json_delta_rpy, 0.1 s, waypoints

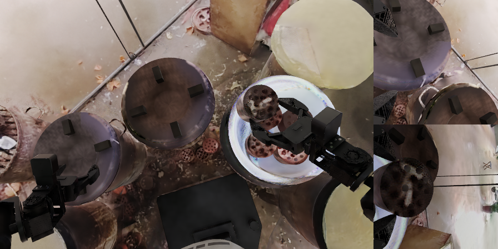R 385 -288 253, 79 31 -53, 35 -94 -3, 92. L 400 329 176, 53 2 -85, -26 -95 -19, 92. Camera 275 -87 857, 21 4 -98, -28 -95 -10

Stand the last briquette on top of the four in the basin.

{"right": {"position": {"x": -47.4, "y": -51.9, "z": -25.6}, "rotation": {"roll": -0.5, "pitch": 0.9, "yaw": -0.9}, "grip": 0.56}, "left": {"position": {"x": -0.2, "y": 0.4, "z": -0.2}, "rotation": {"roll": -0.4, "pitch": -0.6, "yaw": 0.0}}}
